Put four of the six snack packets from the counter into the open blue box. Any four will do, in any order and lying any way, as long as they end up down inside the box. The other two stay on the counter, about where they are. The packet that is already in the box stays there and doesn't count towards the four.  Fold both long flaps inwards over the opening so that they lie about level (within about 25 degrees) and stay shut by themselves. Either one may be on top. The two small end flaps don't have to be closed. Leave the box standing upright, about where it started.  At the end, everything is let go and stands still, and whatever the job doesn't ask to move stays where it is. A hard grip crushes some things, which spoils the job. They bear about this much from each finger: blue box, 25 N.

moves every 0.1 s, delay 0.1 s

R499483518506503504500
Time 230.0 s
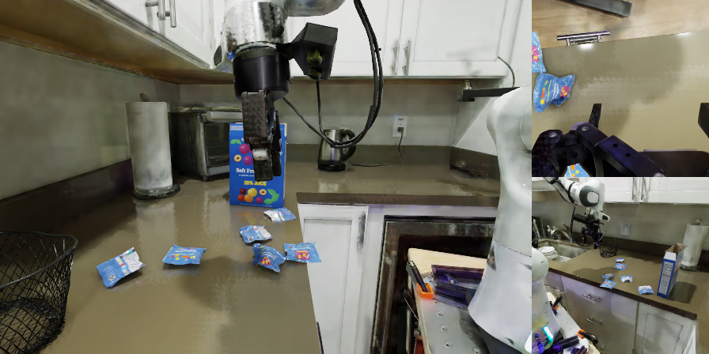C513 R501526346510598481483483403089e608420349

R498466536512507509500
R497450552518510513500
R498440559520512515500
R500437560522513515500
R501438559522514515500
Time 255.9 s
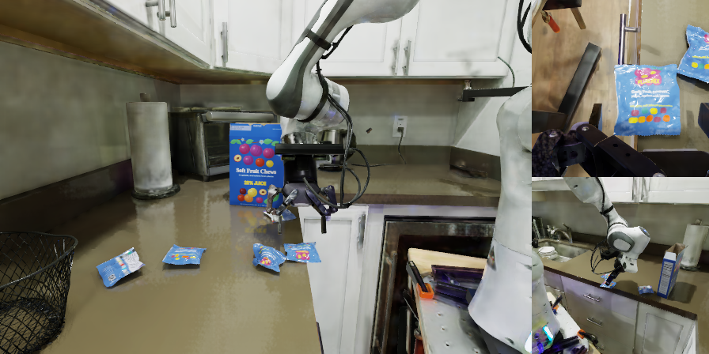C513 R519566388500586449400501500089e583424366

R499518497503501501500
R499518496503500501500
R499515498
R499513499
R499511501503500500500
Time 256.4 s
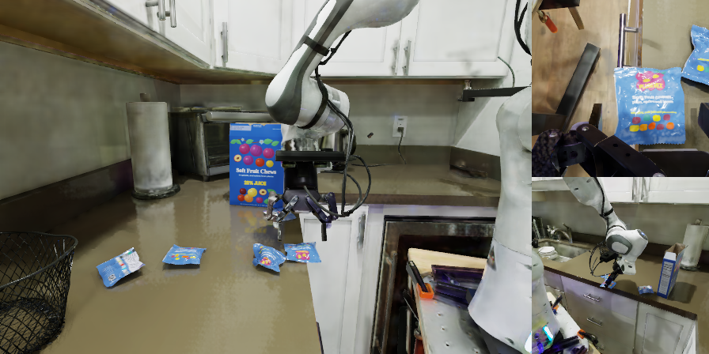C513 R519569387500586449400500500089e581425366

R499510501503501500500
R499510501503501500500
R499509501503501500500
R500508501
R500506500
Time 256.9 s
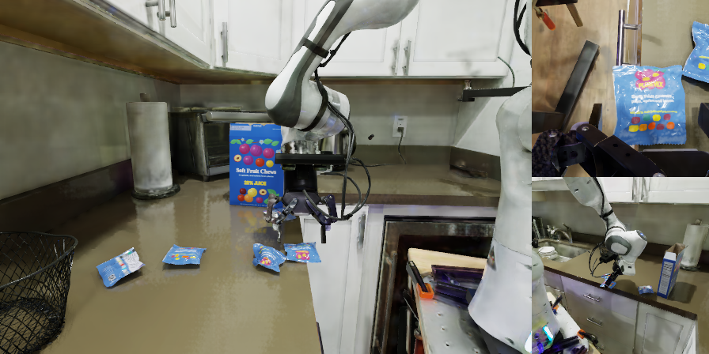C513 R519570387499587451400500501089e580425366

R500503501
hold
hold
hold
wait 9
R499498499500500500460
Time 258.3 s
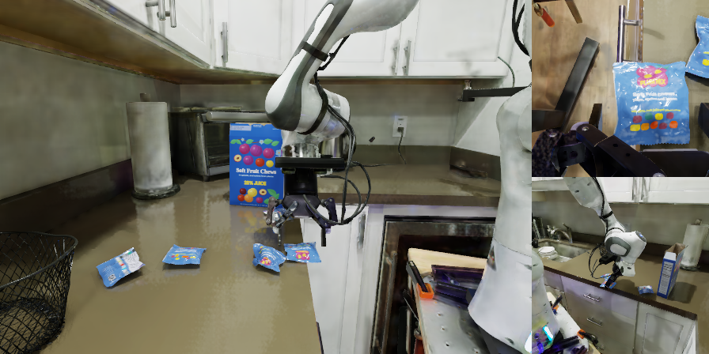C513 R519572387500588452400500501089e579425366

R499498499500500500460
R499498499500500500460
R500498500500500500460
R500498500500500500460
R500499500500500500460
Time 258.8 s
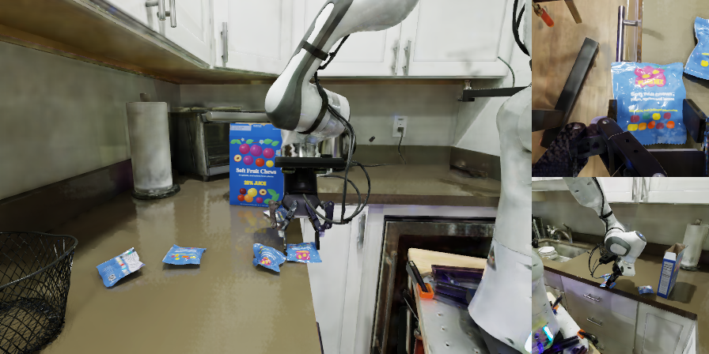C513 R519572387499588452400500501064e580425366

R498476505507501500460
R495452510514503499460
R490434520520503499490
R486424526523503501490
R484425532523504501490
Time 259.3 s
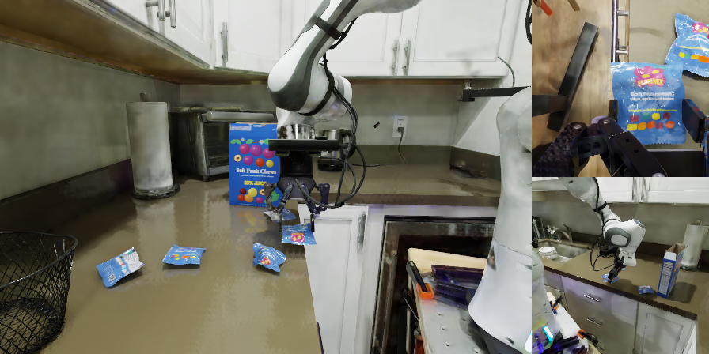C513 R515560392500593463400501504063e589422362

R484431537522504500490
R483437543521504498490
R482442548521504496490
R480446552521504494490
R478448554521504494490
